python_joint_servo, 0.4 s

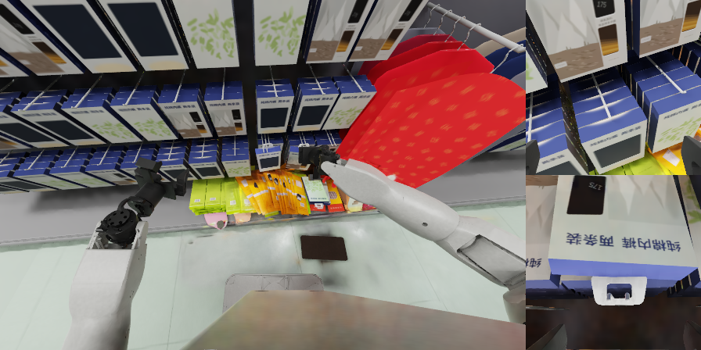R joints -35 -46 57 108 95 26 55, 634 -141 534, 77 5 -64, -7 100 0, 70. L joints -28 24 21 -135 19 33 14, 463 344 656, 95 -17 -25, -21 -96 -17, 89. Torso joints -514. Base. Camera 158 57 1099, 53 0 -85, 0 -100 0
right.servo_j([-0.611, -0.795, 0.993, 1.888, 1.666, 0.451, 0.958])
right.gripper.move(0.070)
left.servo_j([-0.493, 0.424, 0.360, -2.351, 0.327, 0.568, 0.236])
left.gripper.move(0.089)
torso.move(-0.514)
base.move(0.000, 0.000, 0.000)

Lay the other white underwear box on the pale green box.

right.servo_j([-0.618, -0.787, 0.999, 1.864, 1.677, 0.456, 0.935])
